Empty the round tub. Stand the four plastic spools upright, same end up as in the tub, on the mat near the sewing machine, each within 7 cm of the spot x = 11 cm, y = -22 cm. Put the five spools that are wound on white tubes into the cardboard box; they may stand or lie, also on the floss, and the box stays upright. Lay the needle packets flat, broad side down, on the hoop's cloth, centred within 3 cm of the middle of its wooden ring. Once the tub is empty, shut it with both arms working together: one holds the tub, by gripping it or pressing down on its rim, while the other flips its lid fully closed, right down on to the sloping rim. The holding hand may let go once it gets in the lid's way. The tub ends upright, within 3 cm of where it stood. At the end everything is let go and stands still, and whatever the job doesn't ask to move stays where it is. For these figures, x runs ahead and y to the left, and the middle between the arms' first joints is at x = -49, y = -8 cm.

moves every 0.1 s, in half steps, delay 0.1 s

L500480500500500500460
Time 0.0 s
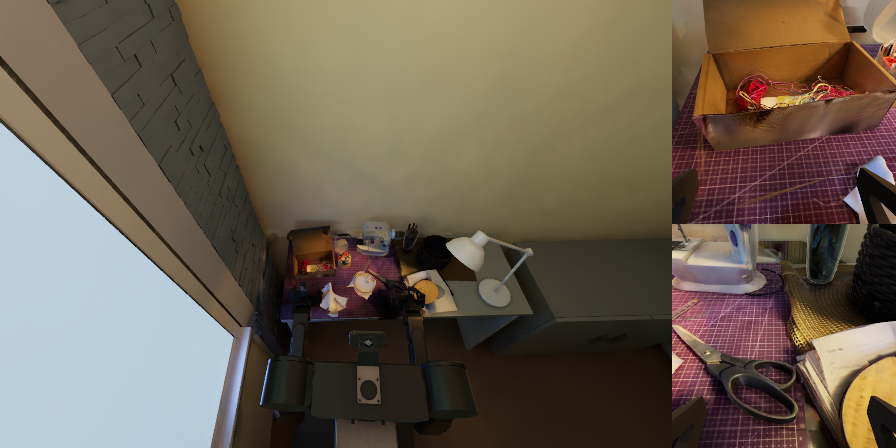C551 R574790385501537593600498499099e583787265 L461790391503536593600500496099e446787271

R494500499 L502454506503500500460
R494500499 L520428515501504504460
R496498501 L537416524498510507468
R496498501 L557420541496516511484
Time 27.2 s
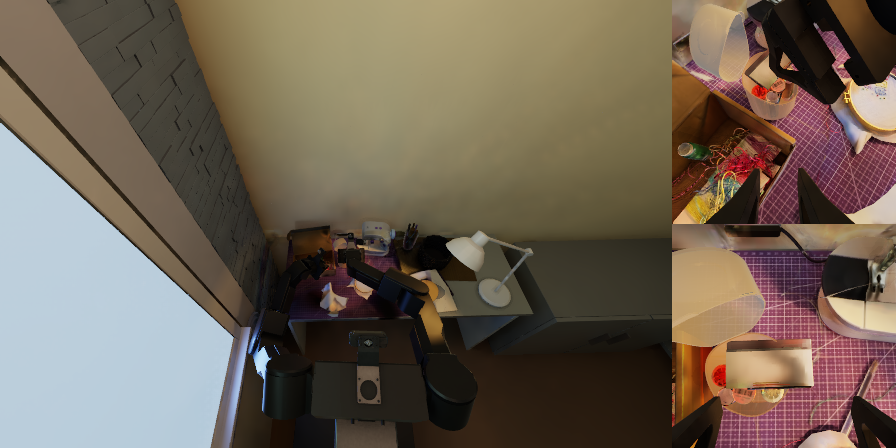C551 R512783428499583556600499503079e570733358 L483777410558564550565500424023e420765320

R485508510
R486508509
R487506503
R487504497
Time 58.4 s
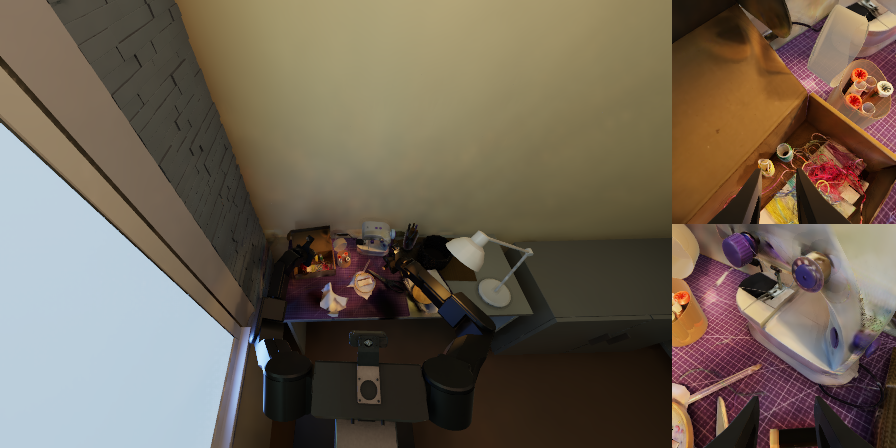C551 R551780424450551570582500557034e622741330 L468778429548565559577500436021e421760328

R439494488495504497500
R418492485495502497500
R425490484
R429488486497496500500
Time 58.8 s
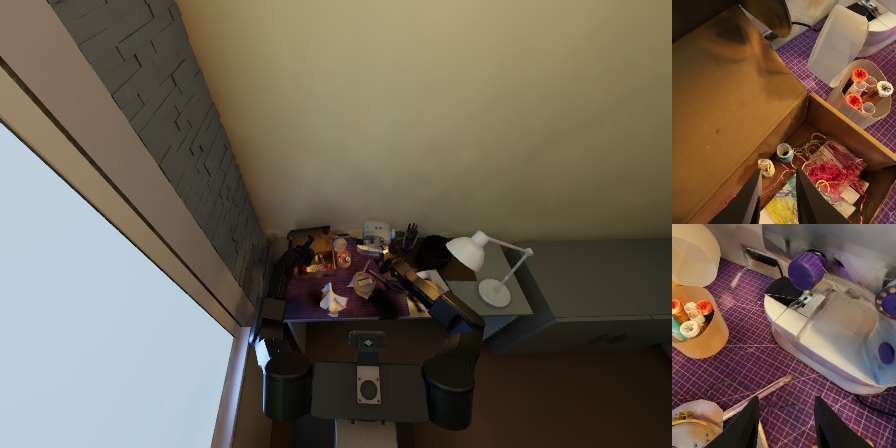C551 R539780422454555569584501555034e615744334 L468778429548565559577500436021e421760328

R440492490495504494500
R420488488496502495500e444524523
R425484487e453522515
R431484492497500503500
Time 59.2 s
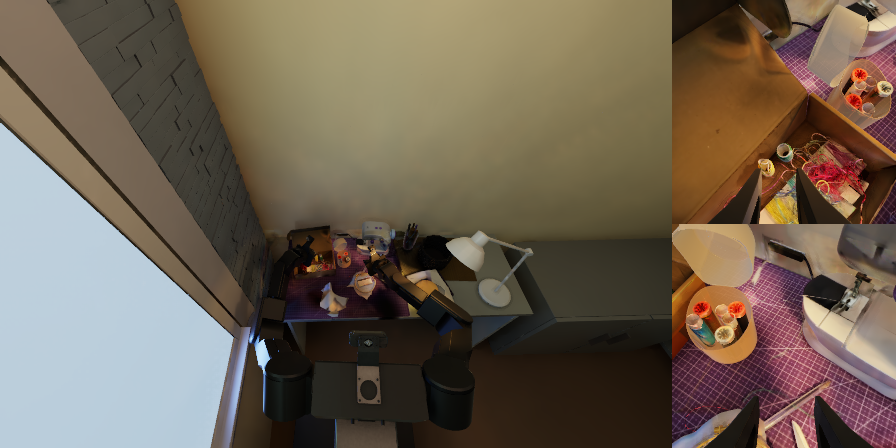C551 R525780419457560567584499554034e606748338 L468778429548565559577500436021e421760328

R446494497492508496500
R435494496495504497500
R447494495
R473502514
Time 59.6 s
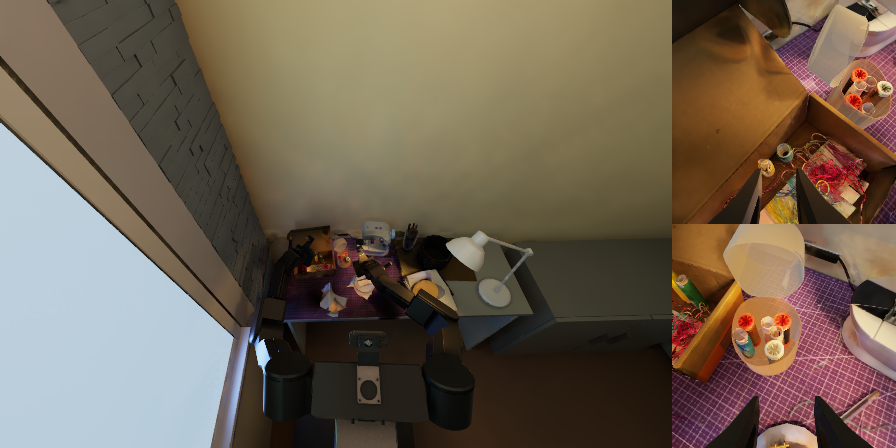C551 R516781417461564566586501551034e598750341 L468778429548565559577500436021e421760328

R497512531
R498520533
R484512521
R485506520
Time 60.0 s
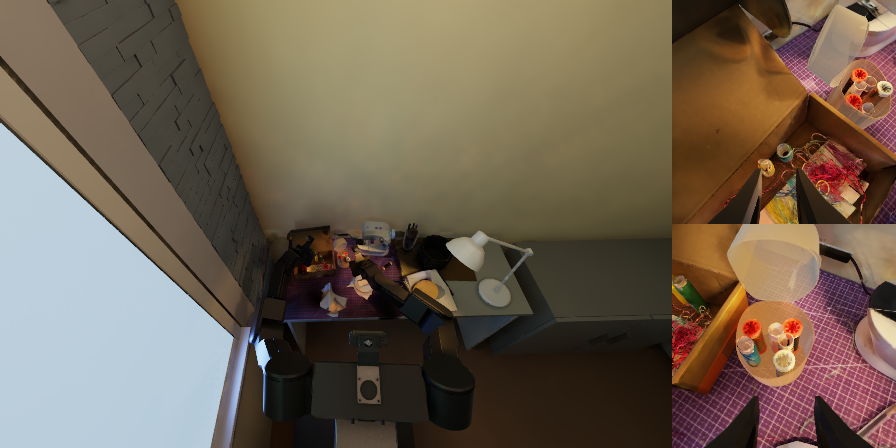C551 R514785420462565566587500550034e594751342 L468778429548565559577500436021e421760328

R496504521
R501504520
R500502518
R495500519
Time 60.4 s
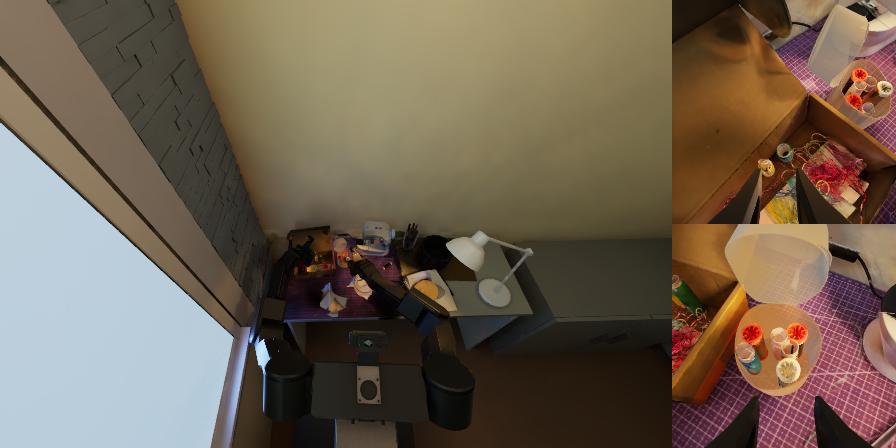C551 R512788423462565566587500550034e591751343 L468778429548565559577500436021e421760328

R495500519
R497498515
R500496510
R499490508
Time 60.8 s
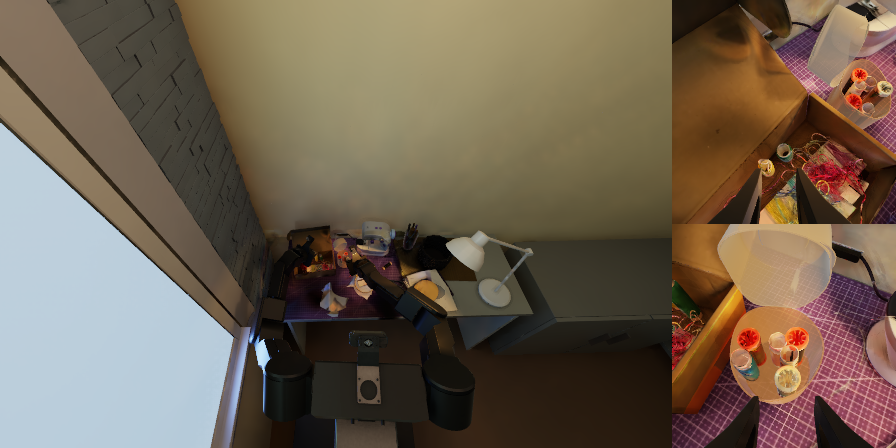C551 R511790424462565566587500550034e589751344 L468778429548565559577500436021e421760328

R499490508
R499490508
R499492506
R500496503
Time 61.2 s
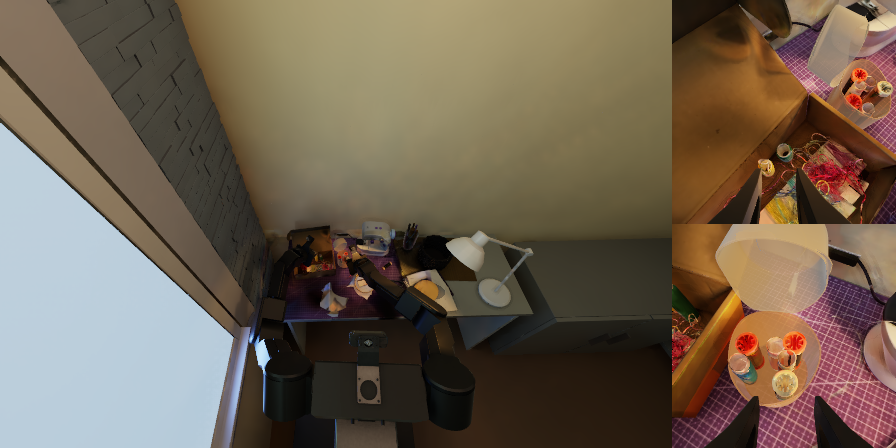C551 R511788425462564567587499550034e589750344 L468778429548565559577500436021e421760328

hold
hold
R505494496498496494500
R511492491497490490500
R523484487500480484500
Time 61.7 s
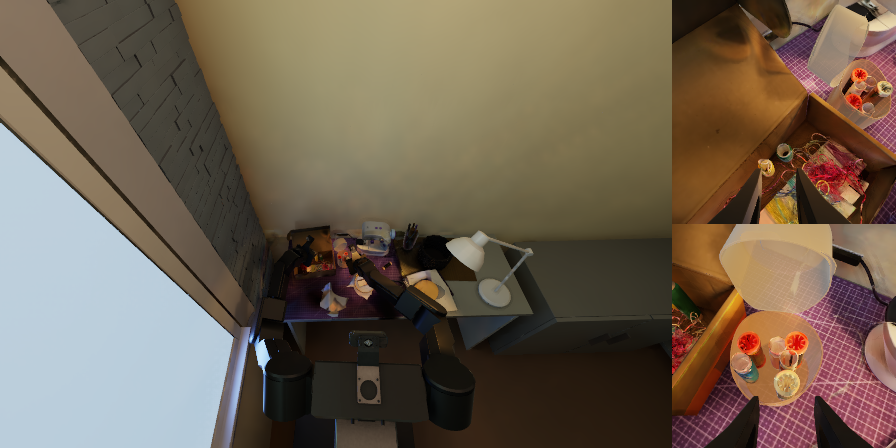C551 R510788424462566564585498553034e590748345 L468778429548565559577500436021e421760328

R537482482501474479500
R555482486501476473500
R553482485501474473500
R543482483501472476500
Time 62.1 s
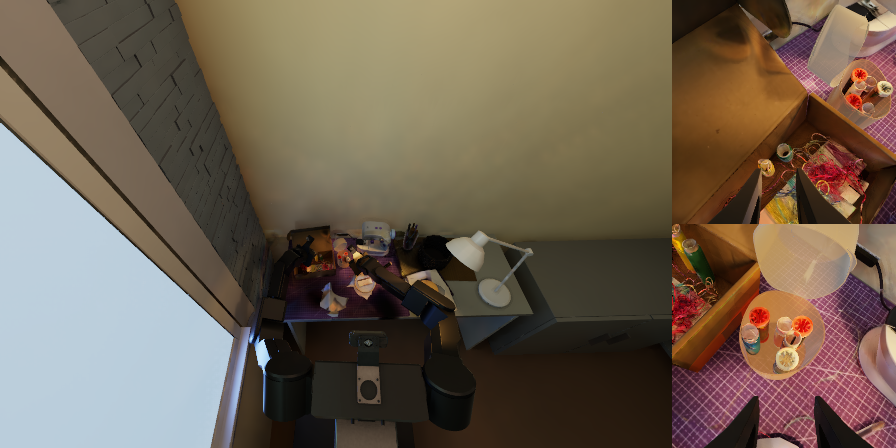C551 R515785420460573555570485570034e596741347 L468778429548565559577500436021e421760328

R544486485500474474500
R551490490500474474500
R552492494500472474500
R558496499500474474500
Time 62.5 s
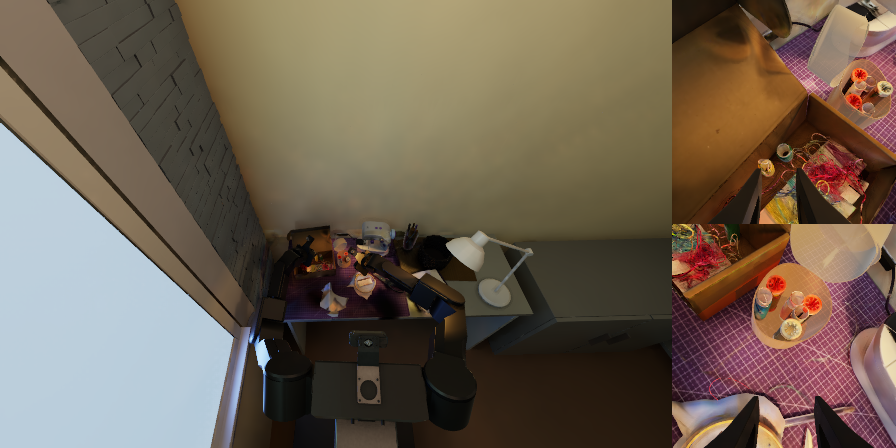C551 R520782416462580545548476584034e602732350 L468778429548565559577500436021e421760328

R562500503500476474500
R569506508498478473500
R569508511500478472500
R567506512500478472500e511468504
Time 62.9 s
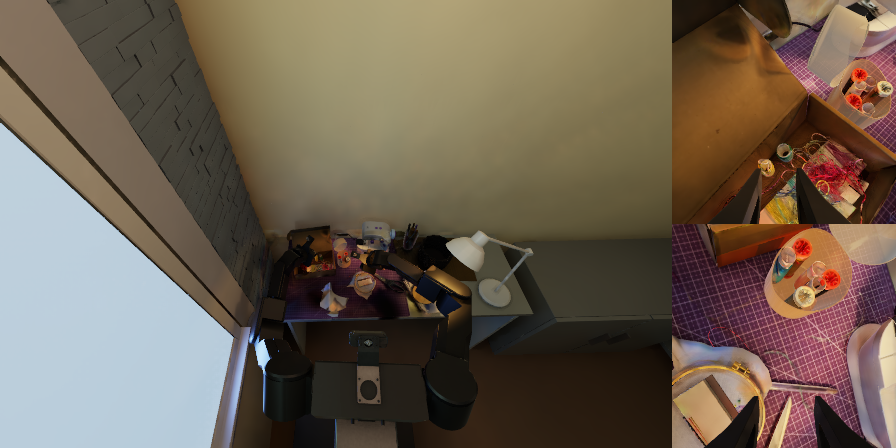C551 R527783415466586537527471592034e604724352 L468778429548565559577500436021e421760328

R567506510500478472500e511470504
R566504511500480474500
R567502512500478474500
R567502512500476474500
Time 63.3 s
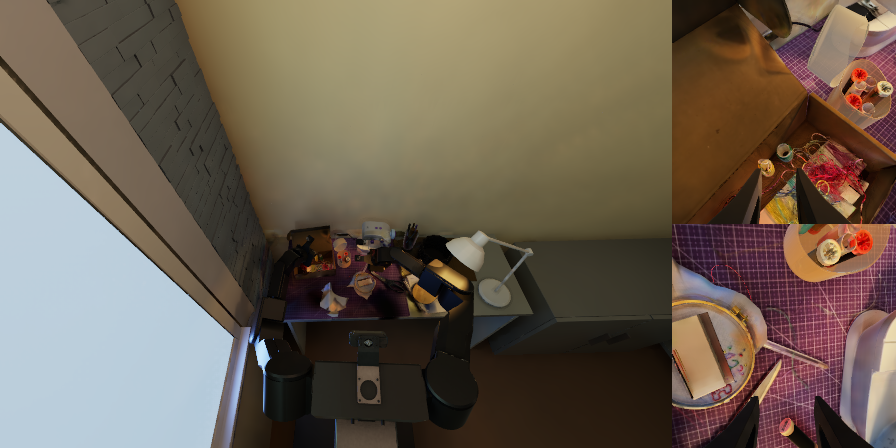C551 R536783415477593530497469595034e604716354 L468778429548565559577500436021e421760328

R567504510500478472500
R560506510501478473500
R550508511500474474500
R544514513498474473500
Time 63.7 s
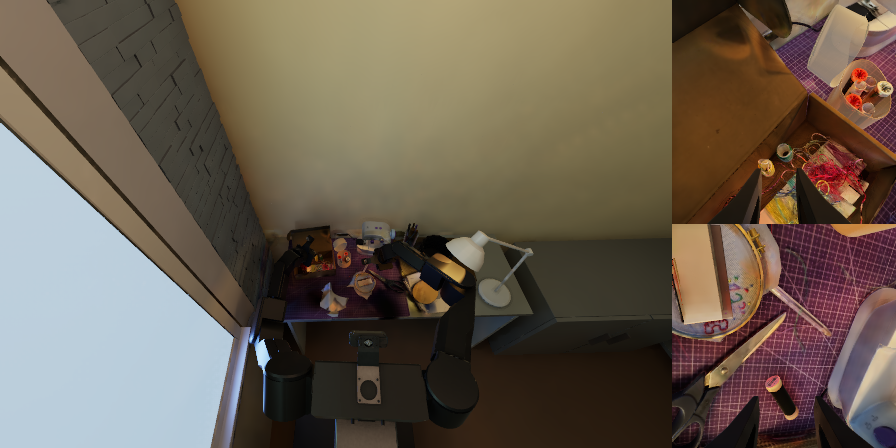C551 R546785415487596526476471593034e602710356 L468778429548565559577500436021e421760328

R530516517500474474500
R521520519498474476500
R525524521498474476500
R523524522500476474500
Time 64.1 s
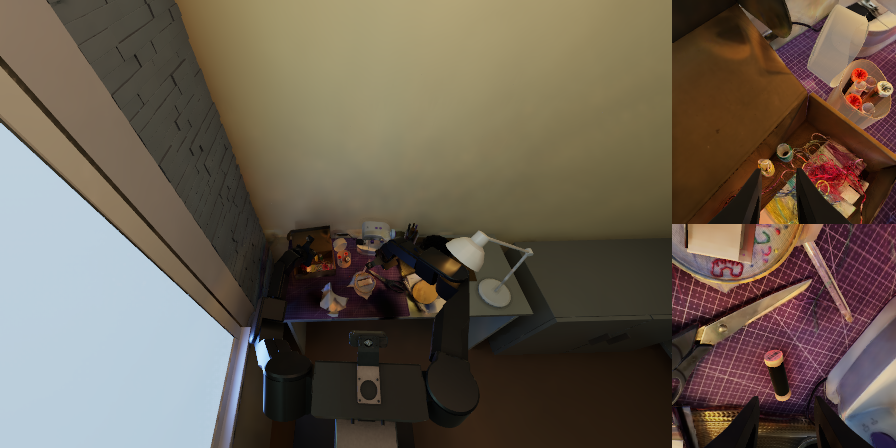C551 R552789419500597524450480584034e594705360 L468778429548565559577500436021e421760328

R521524516499480477500
R512516511500486487500
R509514505501496494500
R511512504
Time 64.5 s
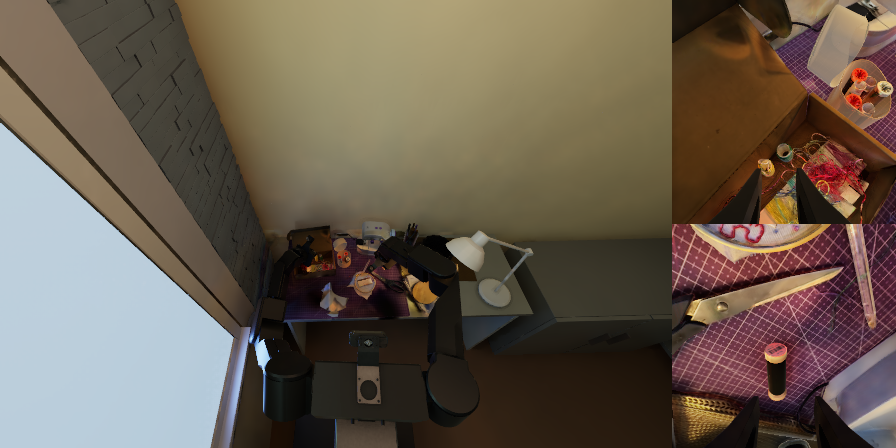C551 R554793421507597523439486578034e587704362 L468778429548565559577500436021e421760328

R507518502
R504522499
R503522497
R503528495
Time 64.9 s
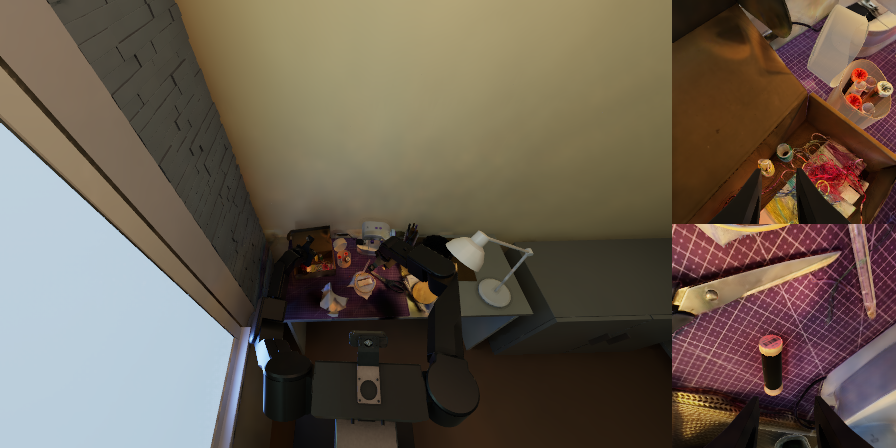C551 R555793422508597525440485578034e586704362 L468778429548565559577500436021e421760328

R503524495
R503516495
R502512496
R503510495
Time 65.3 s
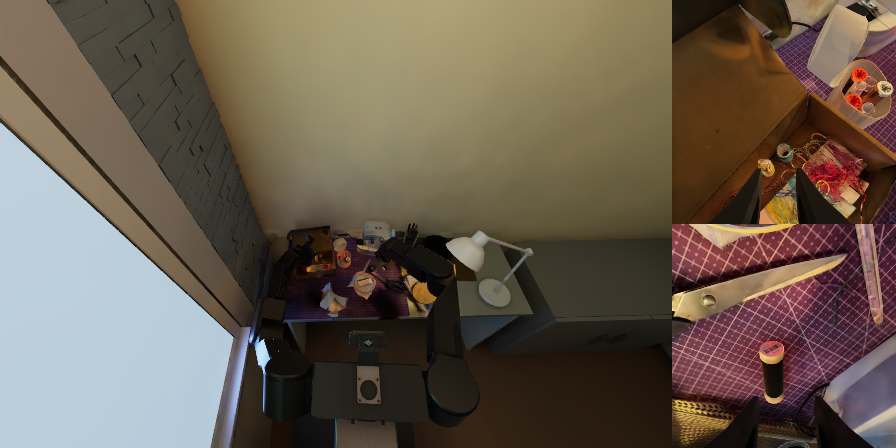C551 R555795422508597524440485578034e585705362 L468778429548565559577500436021e421760328

R503510495
R501510494
R502506496
hold
